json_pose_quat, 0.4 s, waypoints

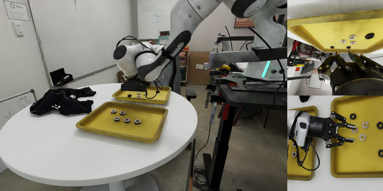R 597 13 67, -14 -74 -66, 99 -14 -5, 39. Camera 403 872 342, 21 -91 -36, -97 -22 -1
{"arm": {"position": [0.597, 0.013, 0.067], "rotation": [0.253, 0.680, 0.605, -0.328], "gripper": 0.039}}

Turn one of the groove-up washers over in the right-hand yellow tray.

{"arm": {"position": [0.597, 0.004, 0.053], "rotation": [0.256, 0.726, 0.541, -0.340], "gripper": 0.038}}
